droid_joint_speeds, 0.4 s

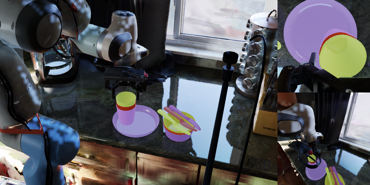R joints -8 -14 -6 -148 -2 135 -26, 418 -105 119, 1 0 -100, -21 98 0, 88. Camera -547 -463 889, 77 25 -59, 30 -95 0

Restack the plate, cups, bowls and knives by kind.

[-0.03, -0.13, -0.01, 0.13, -0.03, -0.27, -0.02, 0.00]
